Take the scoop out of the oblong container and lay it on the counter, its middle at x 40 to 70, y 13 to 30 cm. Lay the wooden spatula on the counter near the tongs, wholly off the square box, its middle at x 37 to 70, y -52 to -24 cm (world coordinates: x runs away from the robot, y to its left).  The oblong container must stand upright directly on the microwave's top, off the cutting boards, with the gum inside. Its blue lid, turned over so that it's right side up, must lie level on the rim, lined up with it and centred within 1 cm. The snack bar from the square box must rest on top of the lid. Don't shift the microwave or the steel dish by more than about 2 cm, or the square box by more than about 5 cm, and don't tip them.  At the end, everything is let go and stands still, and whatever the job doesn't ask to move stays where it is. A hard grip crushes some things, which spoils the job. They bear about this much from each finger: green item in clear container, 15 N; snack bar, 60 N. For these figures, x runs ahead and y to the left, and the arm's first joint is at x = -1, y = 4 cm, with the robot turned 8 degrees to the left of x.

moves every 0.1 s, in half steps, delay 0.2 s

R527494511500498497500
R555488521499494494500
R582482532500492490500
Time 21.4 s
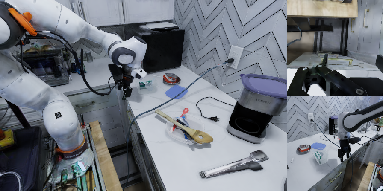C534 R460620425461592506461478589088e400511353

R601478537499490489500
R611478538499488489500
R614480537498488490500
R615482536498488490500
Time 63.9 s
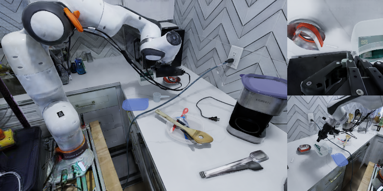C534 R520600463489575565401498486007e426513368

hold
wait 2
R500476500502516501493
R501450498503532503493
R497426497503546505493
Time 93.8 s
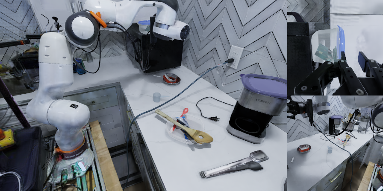C534 R511533518456497590501400497030e436526397

hold
hold
R502504501
R502504501
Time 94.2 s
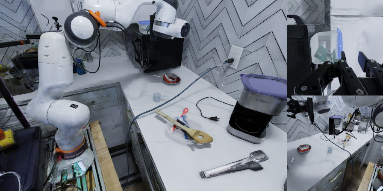C534 R510532517455498589501400498030e436525397

R502504501
R503504503
R503504503
R503504503
R503504503
R502504501
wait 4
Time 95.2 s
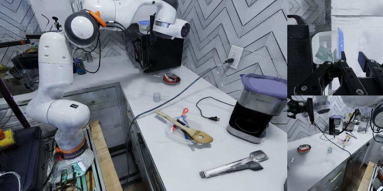C534 R510533517455498589501400499030e436526397

hold
R508498509
R515498517
R515498523
R518496525
R514496527
R509494528
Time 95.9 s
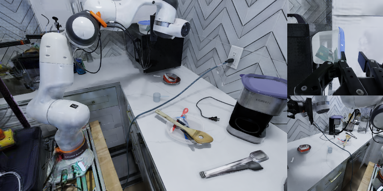C534 R511533519454499589500400499030e437527399

R503494525
R501492524
R502490522503502505500
R502490522503504505500
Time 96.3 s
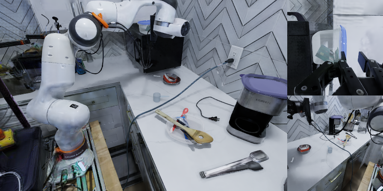C534 R510533522454500589500400500030e438528401

R504490524503504505500
R504490524505506504500
R507490521505506504500
R509492518505506504500
